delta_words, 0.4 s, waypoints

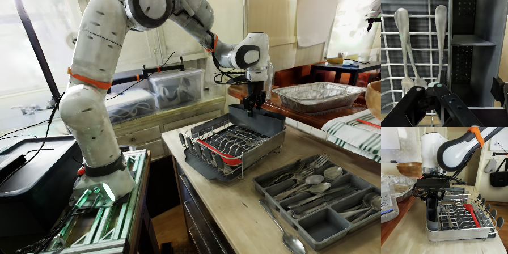R 267 357 830, 0 100 0, 81 0 58, 51. Camera 507, -5 43 90, 99 11 0

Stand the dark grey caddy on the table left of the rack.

R left 4 up 82 near 3 ccw 1 close 40
